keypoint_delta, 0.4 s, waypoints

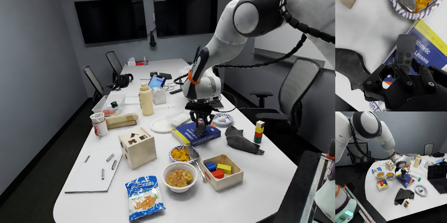R 147 526 878, -5 100 1, -87 -4 49, 45. Camera 618, -4 42 91, 100 9 0

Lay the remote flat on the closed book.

R475522546475497517546503478
